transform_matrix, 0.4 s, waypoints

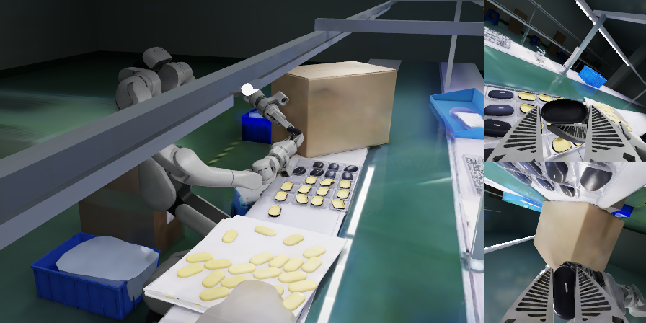R 492 288 186, 11 98 14, -94 15 -30, 38. L 474 296 215, 75 -60 -27, -38 -73 56, 88. Camera 971 -1660 803, -33 88 -34, 94 35 0
right matrix: 0.319 -0.941 0.113 0.492 0.099 0.151 0.984 0.288 -0.943 -0.303 0.141 0.186; gripper: 0.038
left matrix: 0.536 -0.380 0.754 0.474 0.323 -0.732 -0.599 0.296 0.780 0.565 -0.269 0.215; gripper: 0.088

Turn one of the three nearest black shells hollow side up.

right matrix: 0.320 -0.941 0.113 0.492 0.099 0.151 0.983 0.288 -0.942 -0.303 0.142 0.186; gripper: 0.032
left matrix: 0.533 -0.374 0.759 0.480 0.332 -0.733 -0.594 0.292 0.778 0.568 -0.266 0.214; gripper: 0.075
